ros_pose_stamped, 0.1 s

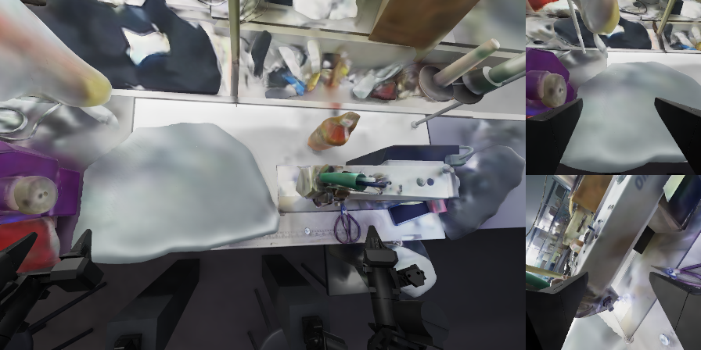R 324 -383 213, 91 -18 -39, -42 -48 -77, 73. L 354 290 288, 75 2 -66, 3 -100 1, 86. Camera 401 -28 701, 17 -14 -98, -2 -99 14
right_pose: {position: {x: 0.3241, y: -0.3830, z: 0.2132}, orientation: {x: -0.692, y: 0.462, z: -0.512, w: 0.214}}
right_gripper: {position: 0.0729}
left_pose: {position: {x: 0.3539, y: 0.2895, z: 0.2882}, orientation: {x: -0.910, y: -0.015, z: -0.414, w: 0.002}}
left_gripper: {position: 0.0856}

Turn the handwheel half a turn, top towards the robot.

right_pose: {position: {x: 0.3087, y: -0.4209, z: 0.2397}, orientation: {x: -0.686, y: 0.523, z: -0.467, w: 0.194}}
right_gripper: {position: 0.0831}
left_pose: {position: {x: 0.3539, y: 0.2895, z: 0.2879}, orientation: {x: -0.910, y: -0.015, z: -0.414, w: 0.002}}
